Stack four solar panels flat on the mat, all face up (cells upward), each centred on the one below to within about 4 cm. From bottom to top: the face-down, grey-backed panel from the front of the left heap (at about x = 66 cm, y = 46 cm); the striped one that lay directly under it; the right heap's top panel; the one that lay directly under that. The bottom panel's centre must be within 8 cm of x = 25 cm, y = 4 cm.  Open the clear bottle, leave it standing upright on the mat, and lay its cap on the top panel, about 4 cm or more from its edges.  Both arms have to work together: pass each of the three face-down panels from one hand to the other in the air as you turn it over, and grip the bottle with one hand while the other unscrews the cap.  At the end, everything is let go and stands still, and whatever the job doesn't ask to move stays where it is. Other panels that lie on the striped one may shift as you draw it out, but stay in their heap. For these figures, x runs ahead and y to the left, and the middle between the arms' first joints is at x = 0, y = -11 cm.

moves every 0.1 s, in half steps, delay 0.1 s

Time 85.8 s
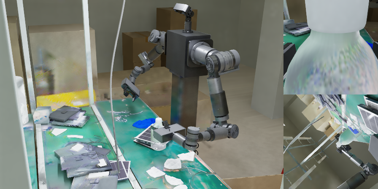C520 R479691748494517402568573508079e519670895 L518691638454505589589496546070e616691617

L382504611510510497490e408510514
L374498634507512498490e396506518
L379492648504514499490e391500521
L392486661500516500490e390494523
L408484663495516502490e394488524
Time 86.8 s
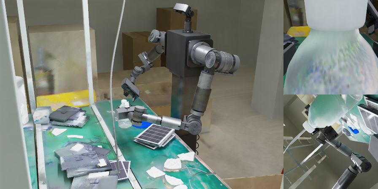C520 R479691748494517402568573508079e519670895 L471690708473508596596497527070e571689626

L495492521e488496504
L499498504
hold
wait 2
L497524501e502502507
L496576501e501504515
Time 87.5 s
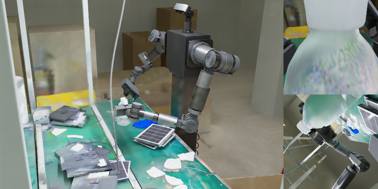C520 R479691748494517402568573508079e519670895 L469690712475509597597499525071e567688628

L500612500e501504522
L504590501e500504517
L501538503e501502509
L499506502
hold
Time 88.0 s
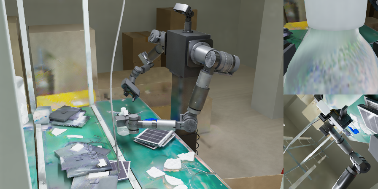C520 R479691748494517402568573508079e519670895 L469707712475508597597499525071e566688631

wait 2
R501500496501498498500e497502497
R503500486502494494500e488508487
R505498474501490490500e478516473
R503494461505486487500e464524458
R504494453509482482500e452528445
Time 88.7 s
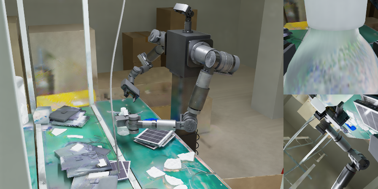C520 R480692745500519402572568513079e515672891 L469707712475508597597499525071e566688631

R502490446511480481500e439526432
R500492445517478481500e432524423
R498490446523480478500e425518414
R494488451526482480500e421510411
R488486457531484484500e419500405
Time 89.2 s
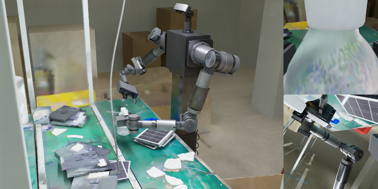C520 R482692734521532408580549535079e501678875 L469707712475508597597499525071e566688631

R484484462535490485500e422492404
R479482469536494487500e425484406
R476482477536496489500e430476411
R476478483534500493500e438472418
R476478489531502496500e447470428
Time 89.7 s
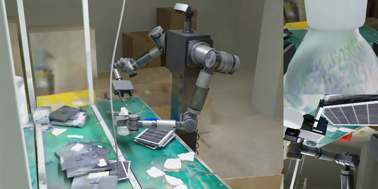C520 R477691727536559428583516554079e481675850 L469707712475508597597499525071e566688631

R479480493526502499500e459472441
R482484496519504500500e470478458
R491486495510502501500e483486475
R497494497e493494489
hold
